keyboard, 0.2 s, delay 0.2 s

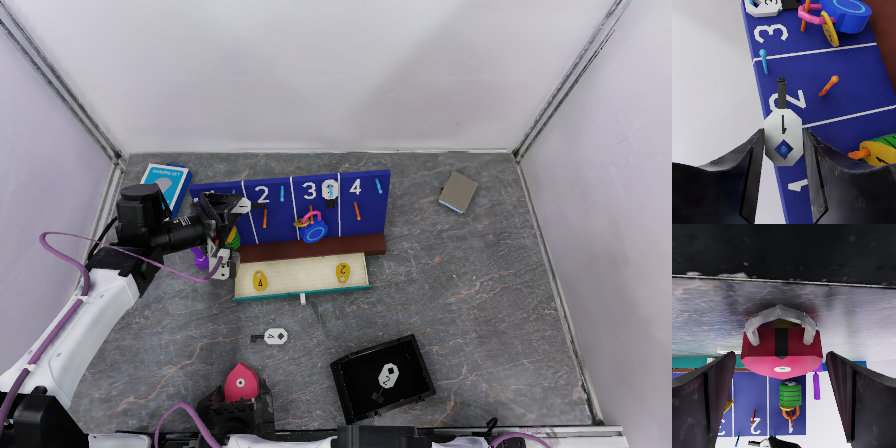R -180 847 59, -6 90 44, -99 0 -13, 85. L -187 653 378, 80 37 47, -17 89 -41, 34. Camera 877, 1 88 47, 100 -1 0

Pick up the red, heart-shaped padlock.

L> x34
